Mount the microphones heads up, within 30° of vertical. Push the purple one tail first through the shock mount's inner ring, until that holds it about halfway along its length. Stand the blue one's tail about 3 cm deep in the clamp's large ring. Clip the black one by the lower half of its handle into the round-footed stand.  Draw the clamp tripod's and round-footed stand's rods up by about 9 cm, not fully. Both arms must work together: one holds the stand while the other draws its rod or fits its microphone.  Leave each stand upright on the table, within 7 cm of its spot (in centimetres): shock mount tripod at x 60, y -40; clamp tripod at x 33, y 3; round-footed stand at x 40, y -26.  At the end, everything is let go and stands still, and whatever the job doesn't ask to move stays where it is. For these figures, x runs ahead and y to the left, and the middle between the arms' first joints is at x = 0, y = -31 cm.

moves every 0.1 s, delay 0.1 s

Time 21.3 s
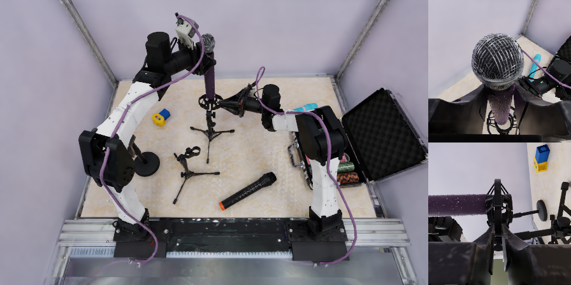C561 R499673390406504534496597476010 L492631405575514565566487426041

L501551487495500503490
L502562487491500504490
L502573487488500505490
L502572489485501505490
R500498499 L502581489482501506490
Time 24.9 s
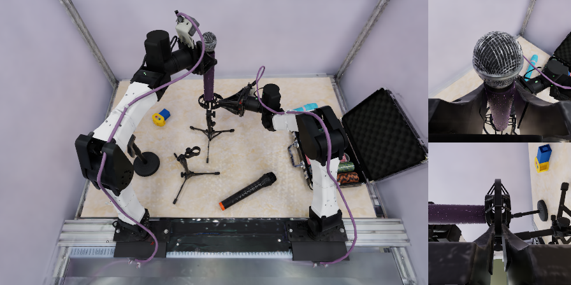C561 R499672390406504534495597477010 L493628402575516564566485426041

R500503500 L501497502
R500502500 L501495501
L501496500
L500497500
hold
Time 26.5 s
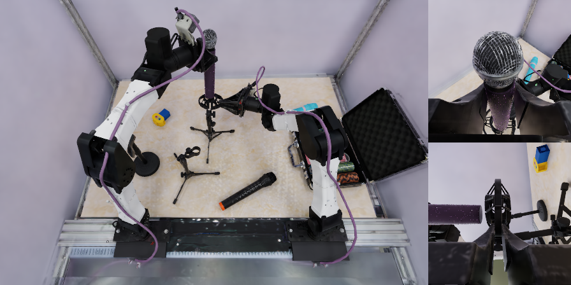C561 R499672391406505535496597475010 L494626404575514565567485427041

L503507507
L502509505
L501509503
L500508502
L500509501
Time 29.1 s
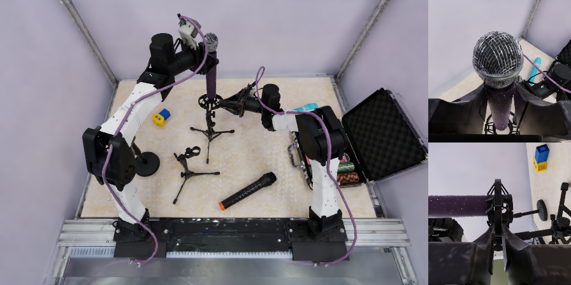C561 R498673390406505534496597475010 L495632407575513565567485427041

L500506499
L500506499
L500506499
L500505499
L500505499
L500505499
L500504499
L500504500
L500504500
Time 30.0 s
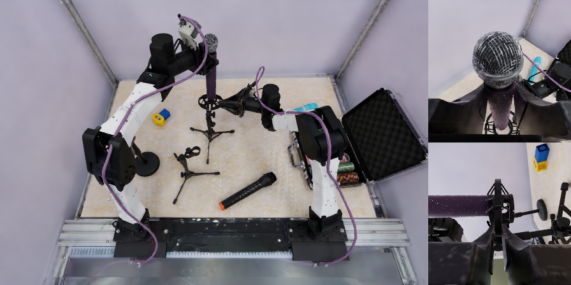C561 R498673390406505534496597475010 L495632407574514565567485427041

L500504500
L501504500
L501501500
L500498501
L500492502
L500486504
L501482505
L502480507
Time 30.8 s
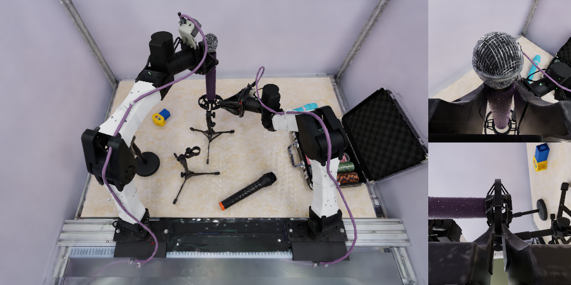C561 R498672390406504534496597476010 L494632406574518565567483428041

R501502501 L504472509506501498490
R501504501 L504464507509501496490
R500504501497501499492 L504460506511501495490
R500504501497501499492 L504460506512501494490
R500504501497501499492 L504460507512501494490
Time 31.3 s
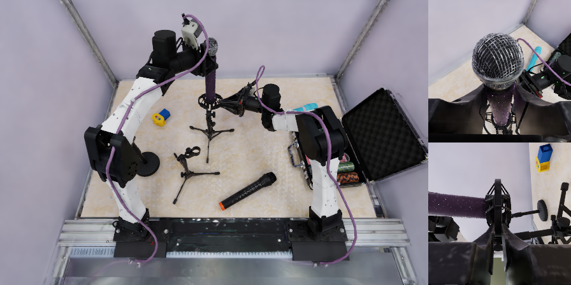C561 R498671390406503534495597478010 L494636406573526563568480429041

R501504501497501499492 L504460507513501494490
R500504501 L505460507513501494490
R500504501 L505461507513501494490
R500503500 L505464506512501494490
R500502499 L504471505510501495490
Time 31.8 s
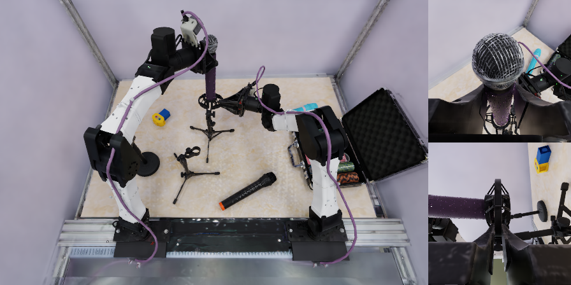C561 R499672391407504536495597476010 L494632406574523564568481429041

R500501498 L503478505509501496490
R500500497 L501485506508500498490
R500500497 L500489506507500499490
R499500497 L500492506506499499490
R499500497 L499495504504499500490
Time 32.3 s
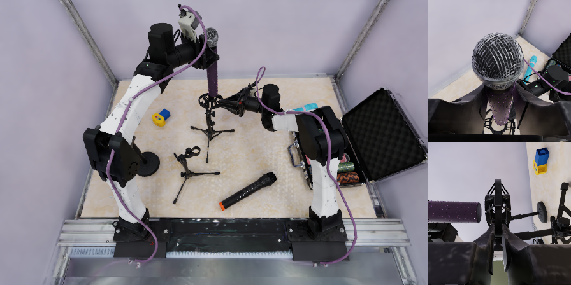C561 R499673391407505536495597475010 L495627407576517563566482427041

R500500498 L499499503
R500500498 L499502502
R500500498 L499504502
R500500498 L499504501
R500500498 L498504501
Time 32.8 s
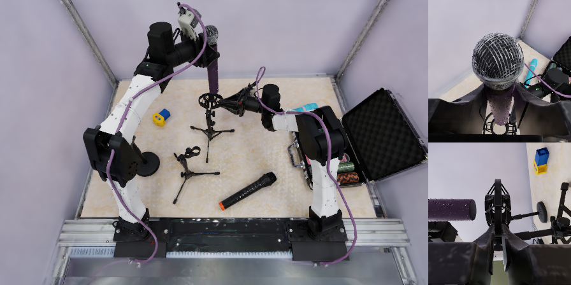C561 R499673391407505536495597475010 L495625407576514564565484426041

R500500498 L498503501
R499500498 L498503501
L499503500
L499503500
L500503499
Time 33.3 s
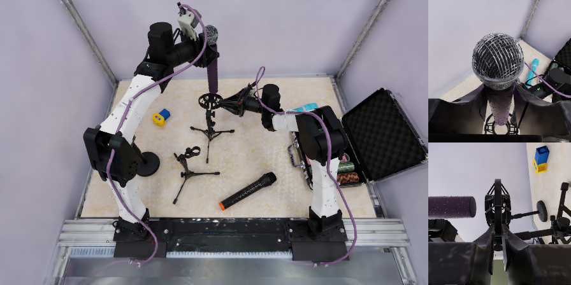C561 R499673391407505535496597475010 L495626408575515564566484427041

L500502499
L500502499
L500502499
L500502499
L500502499
L500502499
L500502499
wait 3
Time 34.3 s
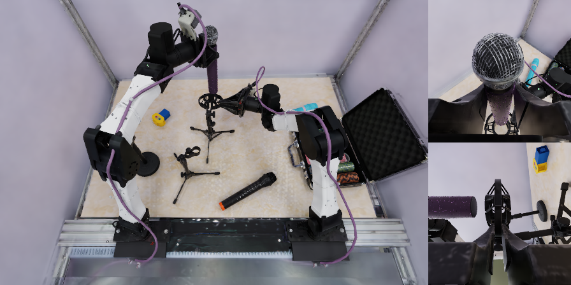C561 R499673391406505535496597475010 L495626408575515565566484427041

L499501499
L498501498
L496501496
L495502493
L493503491
L491500489
L491491489504500499490
L491489490505500499490
L493494493504501499490
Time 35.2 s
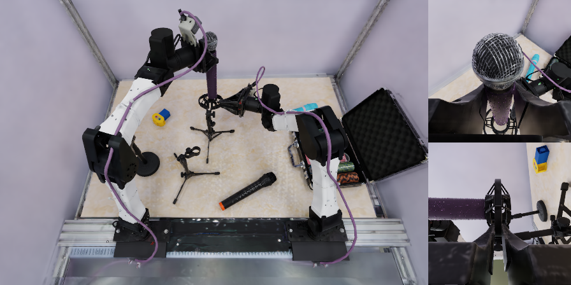C561 R499673391406505535496597475010 L494631406575518564567483427041

L494496496504501499490
L495497496503501499490
L496496496504501498490
L497494495505501498490
L497492496505501498490
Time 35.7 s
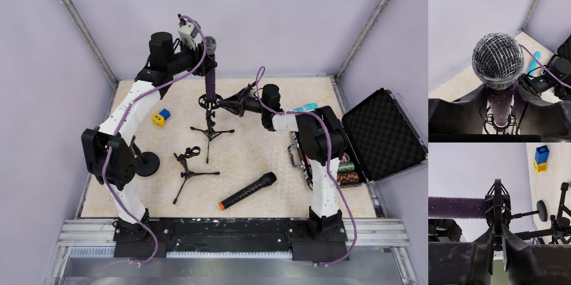C561 R499673391406505535496597475010 L493635406574520564567482428041

L497488495506501498490
L497484496507501497490
L497484496507501497490
L497484496507501498490
L497483497507501498490
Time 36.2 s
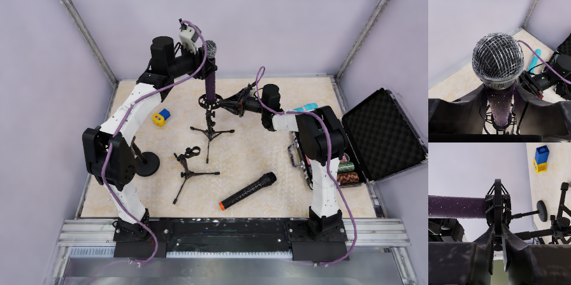C561 R499673391407505535496597475010 L493638405574520564567481428041

L497482497506501498490
L497482497506501498490
L497482497506501498490
L497481497507501498490
L497483497506500498490
L497484497505500498490
L498490499503500499490
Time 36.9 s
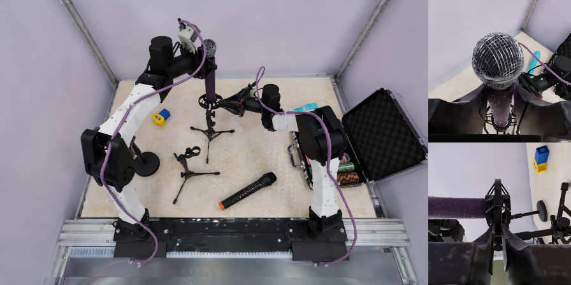C561 R499673391407505535496597475010 L493634405575516564566484427041

L499498500
L500505501
L501508501
L501508501
L501508501
L501508500
L501508500
L501507500
L501507501
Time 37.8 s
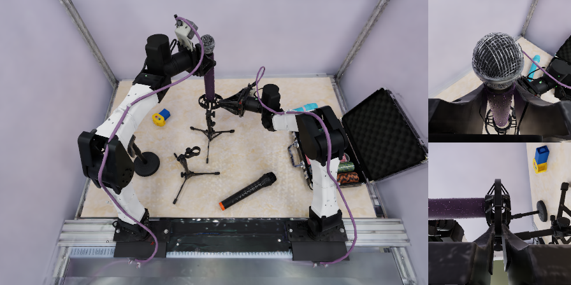C561 R499673391407505535496597475010 L492631404575514565566485426041

L501506501
L501505501
L501505501
L501504501
L501504501
L501504501
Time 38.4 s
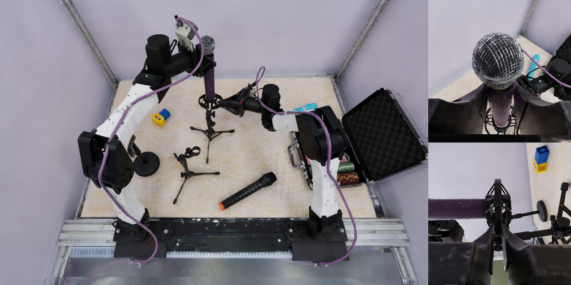C561 R499673391407505535496597475010 L492632404575515564566485426041

L500503501
L500502501
hold
L500496500
L500495500
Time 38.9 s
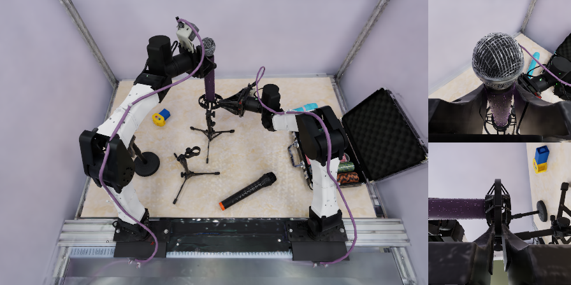C561 R499673391407505535496597475010 L493634404575516564566483427041

L500496500
L500497500
L500499500
L501504500501500501490
L502509499500501501490
L502518497
L501528496499501502490
L500535494
L500532493500501501490
L499528493501500500490
L499525492501500500490
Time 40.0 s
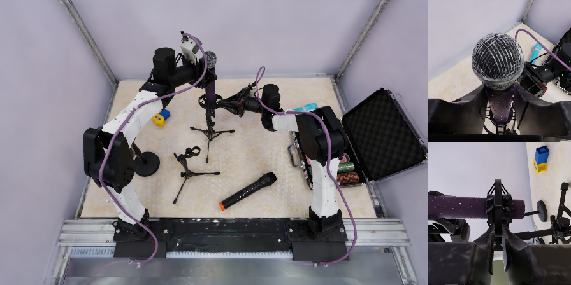C561 R499673391407505536495597475010 L493648403576521562565481426041

L498526491
L498530491498500501490
L497528492497499502490
L498527492496499502490
L497528492494499502490
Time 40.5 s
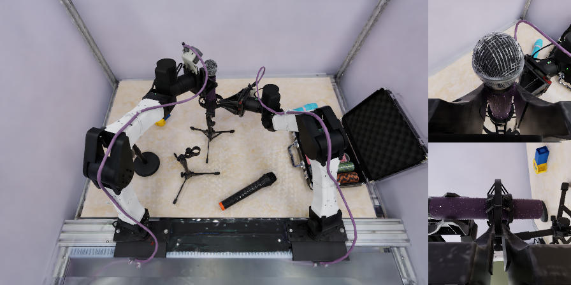C561 R499673391407505536495597474010 L493653401576519562565483426041

L496530492493499503490
L496537490491499503490
L496545488489499504490
L496552486487500504490
L495556485485501504490
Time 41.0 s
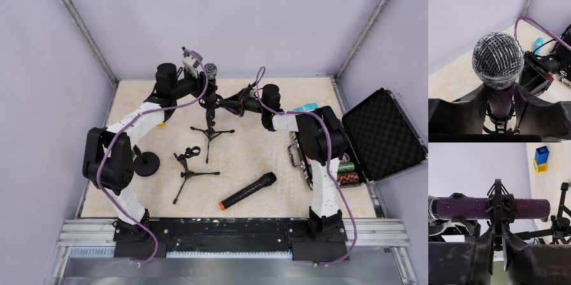C561 R499673391407505536495597474010 L493656400576519562564483425041

L496554485485501504490
L496556484483505504490
L498558483482508503490
L498558484482508503490
L499559483481512501490
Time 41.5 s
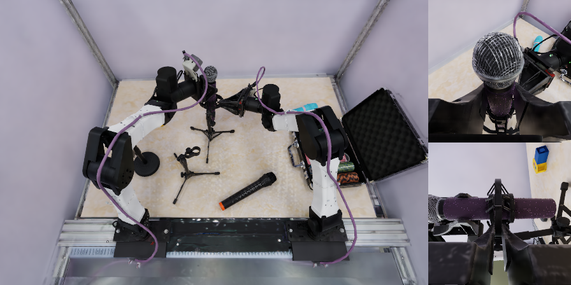C561 R499673391407505535496597474010 L493659399578518560562484424041

L499559483480516500490
L500559483480520498490
L501556483480521497490
L501552483480522497490
R499498499 L501550483480523496490
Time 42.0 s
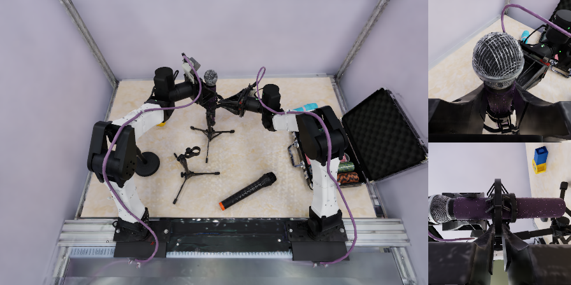C561 R499673391407506536496596473010 L494662398588515545547480414041

R499498499 L501552482480523497490
R499498498 L502551482480523496490
R499498498 L501548482480521497490
R498498497 L500548481479521497490
R498498497 L501548481479517498490
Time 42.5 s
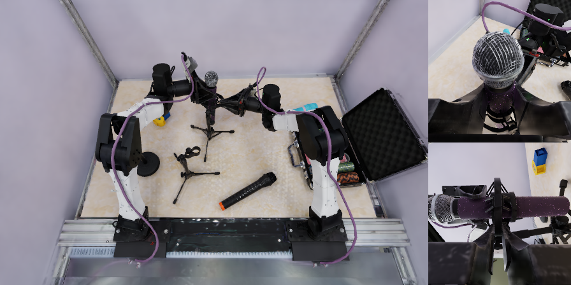C561 R499673392407506537495596473010 L494664397597509523524477406041

R498498497 L501547482479514499490
R498498497 L500546483479510501490
R499498498 L500544484479507502490
R499498498 L500544485479505502490
R499498498 L500545485479504503490
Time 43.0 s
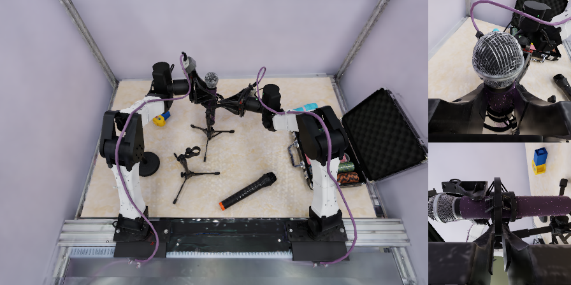C561 R499673391407506536496596474010 L494665397599506513514477404041

R499498498 L500545485479504503490
R499498499 L499546486479504503490
R499498499 L499545486479504503490
R499499499 L499546486479504503490
R499498499 L500545486479504503490
R499498499 L500531489485503502490
R499498499 L500516492491503501490
L499511493493503500490
L499497496498502499490
L500483499504501499490
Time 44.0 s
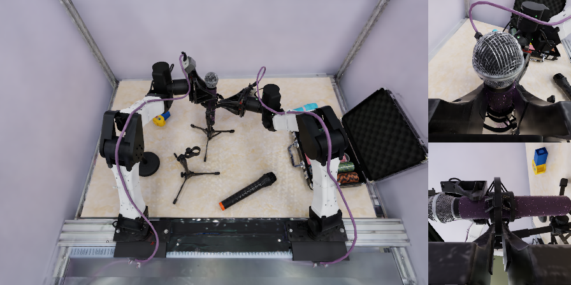C561 R499673391407505536496597476010 L494664396599505512513479403041

L500480499505501499490
L500483499504501499490
L500486499
R499501499497500501492 L500487499502501499530
R499502499497500500492 L500487499502500499530
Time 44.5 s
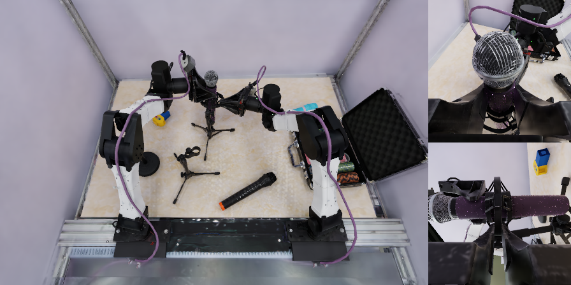C561 R499672391407504536496597478010 L494662397599504511512482402044

R500502500497500500492 L500488499501500500526
R505504507496503500492 L500489499
R510504513496506500492 L500490499
R509504512496506500492 L500491498
R507504511496505500492 L500493498
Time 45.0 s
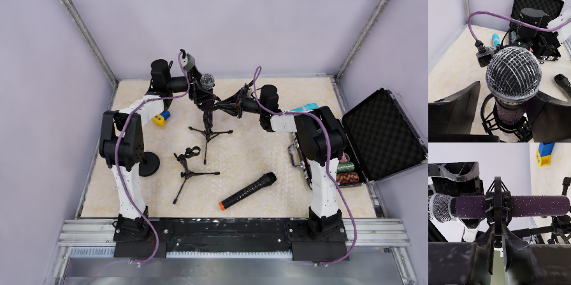C561 R496672388405503530496597478010 L494660397599503511511483402071

R507504510497505499492 L500497498
R505504508497504499492
R502501505498503500492 L498506500498500500500
R500496501 L497508500497500500500
R498483499502500501492 L490509499496499501500
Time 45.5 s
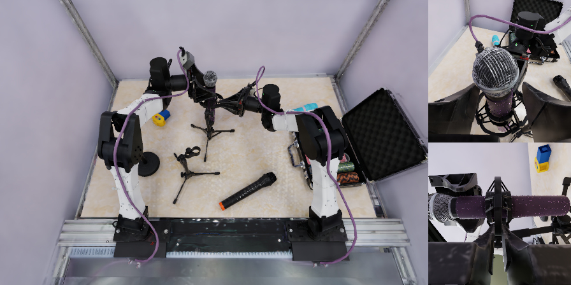C561 R498672391406504535495597476010 L494658396599503511512483402071

R498470498504499502492 L482511498494499501500
R498455497506499503492 L472510496494498501500
R499440496509498504492 L464508494494497502500
R499437497511498505492 L465507490495498501500
R503440502510501504492 L465504483493496502500
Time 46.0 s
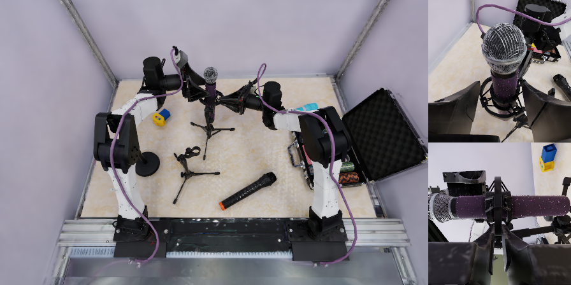C561 R499666391407503536494597476010 L487658397599505516516481403071

R508449506508503504492 L464502478492493503500
R508463506505503503492 L472508480491495503500
R518465517506508503492 L470507479489489505500
R526468525506512502492 L471508479488485506500
R522473522505511502492 L477513481487486505500
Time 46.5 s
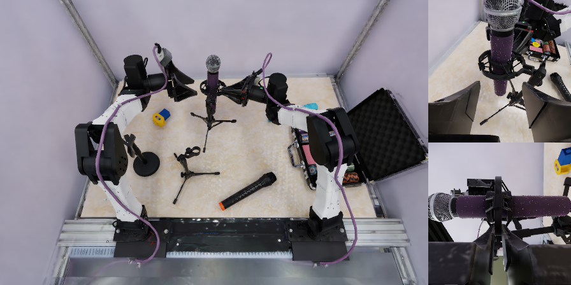C561 R503655394408499540490598481010 L475651391596509526528478406071

R526476526505513502492 L476509482489485505500
R527477527506514502492 L477510483488484506500
R525477525506513502492 L477518483486484506500
R529476529507514502492 L475516481486482506500
R532476531507516503492 L474515480487481507500
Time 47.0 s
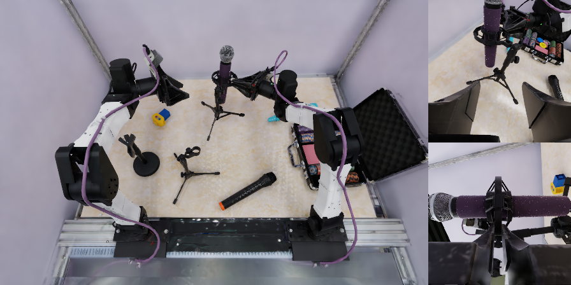C561 R513655402415499553487598482010 L468645384590516541544476414071

R530476529507515503492 L476519482487483506500
R531478530507516503492 L476518481487482506500
R533479531508516502492 L475520480486481507500
R529479529508515502492 L476523481486482506500
R532480531508516502492 L475521480486481506518
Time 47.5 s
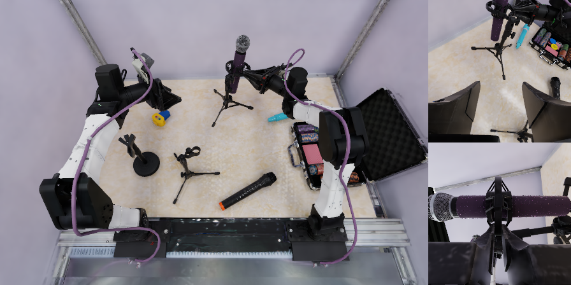C561 R525653412427498568483597485010 L461641376578526557563475426071

R534484533508517502492 L473521479486480506518
R530487530507515502492 L476524482485482505513
R530496532505515502492 L473523478484479506500
R530504533504515501492 L470523475483477506500
R524516529502513500492 L467523471483474507500
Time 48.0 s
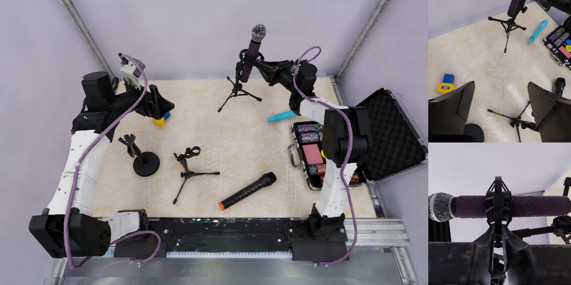C561 R538652423442496582480597491010 L452639365559538571580477445089

R519524524500511499492 L465521468483473507500
R511531517499507499492 L464522469483472508500
R504535511498503498492 L464523470482471507500
R500536507498501498492 L464523472483471508500
R499536505498500497492 L464519472484471508500
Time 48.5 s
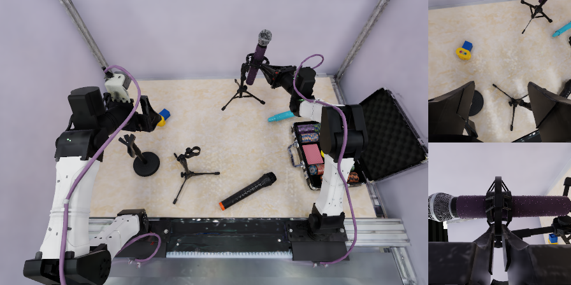C561 R544663428450502586479597485010 L441640352533551580594481473089

R499529503 L465517474486472508500
R499523501501500497492 L465516476487472508500
R499516501502500497492 L467523482487472508500
R499509501504500497492 L470526487488474507500
R499506501504500497492 L477525494490478506500
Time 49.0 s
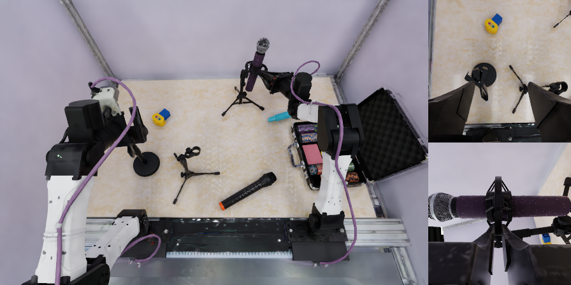C561 R544671429450507586479596480010 L430644341503563578599490504089

R499505501505500498492 L480526499491481504500
R499505501504499498492 L485529502492484503500
R498505500504499498492 L487531504491486503500
R498505500504499498492 L490531505492489502500
R499504500503499498492 L493526506493491502500
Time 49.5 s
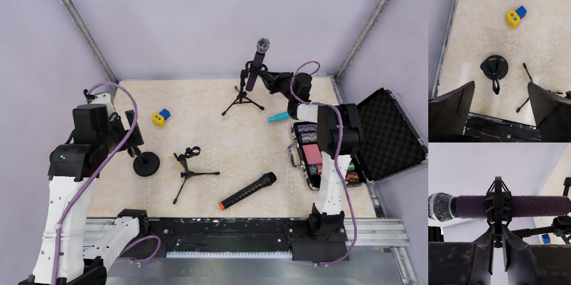C561 R544671429451506587480596482010 L424648338485567573597496523089

R499504500 L494525507494492501500
R499503499 L496525508494493501500
R499503499 L496527508494493501500
R499503499 L497525508495494501500
R499503499 L498522509495495500500
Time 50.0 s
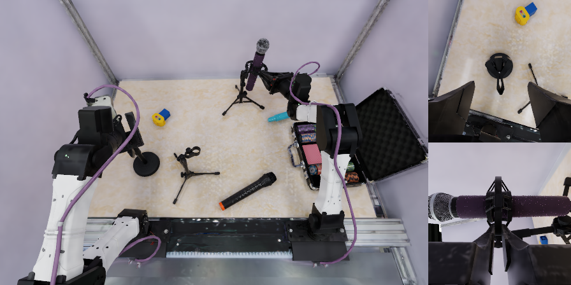C561 R544671429451504587481597485010 L422651337479568570596499529089

R499503499 L499518510496496500500
R499503499 L499516510497497500500
R499503499 L499516510497497500500
R499503499 L500515510497497500500
R500503500 L500513509498498500500
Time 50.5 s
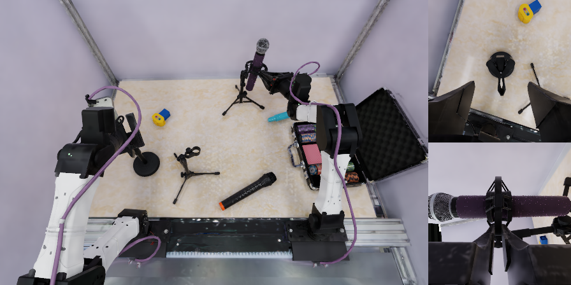C561 R544671429451504587481597485010 L422653337478570568595500531089

R499503499 L501508508
R500502500 L500502504
R499502500 L500497502
R499502500 L500496500
R499502500 L500498499
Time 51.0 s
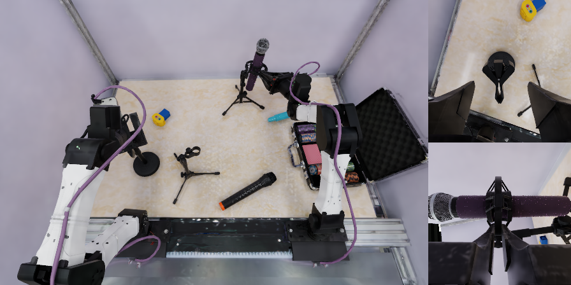C561 R544671429451504587481597485010 L422657340476572566594501533089

R499502500
R500502500
R500502500
R500502500
R500502500
R500502500
hold
R499502500
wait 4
L498503502
L497505505
L495511511
